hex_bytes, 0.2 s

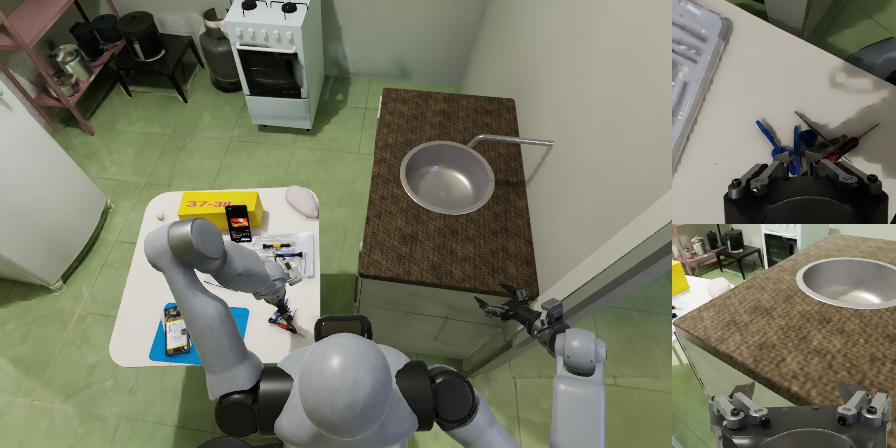R 426 1075 421, -37 58 73, 90 1 44, 90. L -202 1278 428, 1 100 0, 49 0 -87, 19. Camera 1317, -1 85 52, 100 2 0

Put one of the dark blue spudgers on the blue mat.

80080080080080080000080E7F88B87FD7F9802CC9
